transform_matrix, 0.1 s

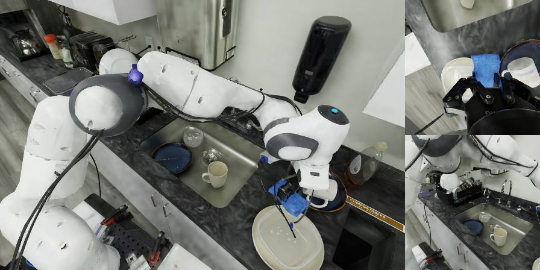R 484 -448 120, -1 -1 -100, 91 -41 0, 54. Camera 35 -391 744, 60 38 -70, 54 -84 0
matrix: 0.411 0.912 -0.009 0.484 0.911 -0.411 -0.012 -0.448 -0.014 -0.004 -1.000 0.120; gripper: 0.054

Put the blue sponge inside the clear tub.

matrix: 0.444 0.896 -0.001 0.416 0.896 -0.444 0.007 -0.471 0.006 -0.004 -1.000 0.126; gripper: 0.013
